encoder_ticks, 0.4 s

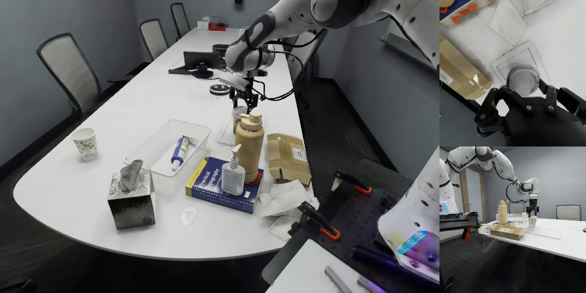R joints -15 58 -7 -75 5 134 67, 697 -240 139, 0 1 -100, 100 0 0, 76. Camera 91 543 641, 56 -59 -58, -71 -70 3
1883,2707,1974,1196,2109,3568,2810,76

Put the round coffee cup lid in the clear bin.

1883,2706,1974,1183,2110,3579,2810,35
